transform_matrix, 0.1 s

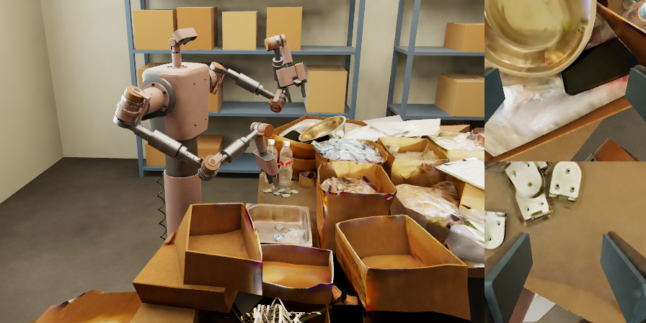R 440 61 82, 23 23 -94, 71 -70 0, 44. L 458 391 420, 28 2 -96, -67 -72 -21, 78. Camera 944 -1737 868, -32 88 -34, 94 34 0
right matrix: 0.664 0.711 0.234 0.440 0.672 -0.704 0.230 0.061 0.328 0.005 -0.945 0.082; gripper: 0.044
left matrix: 0.693 -0.667 0.276 0.458 -0.698 -0.716 0.021 0.391 0.184 -0.207 -0.961 0.420; gripper: 0.078

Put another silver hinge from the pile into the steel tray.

right matrix: 0.686 0.671 0.283 0.407 0.623 -0.742 0.248 0.111 0.376 0.007 -0.927 0.074; gripper: 0.043
left matrix: 0.692 -0.667 0.276 0.458 -0.698 -0.716 0.021 0.391 0.184 -0.207 -0.961 0.420
